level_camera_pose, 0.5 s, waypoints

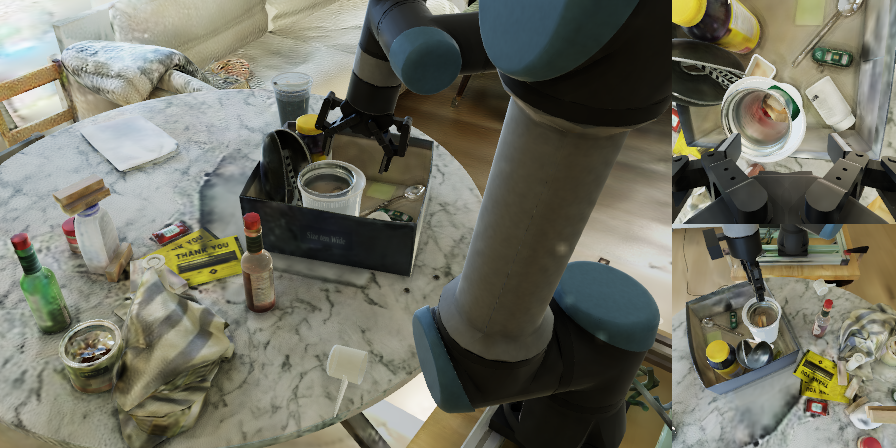R 30 526 828, -19 98 6, 94 20 -27, 85. Camera 715, 0 62 78, 100 0 0
R508632457481598506594520473085

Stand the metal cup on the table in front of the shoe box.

R508632457481598505594520472085
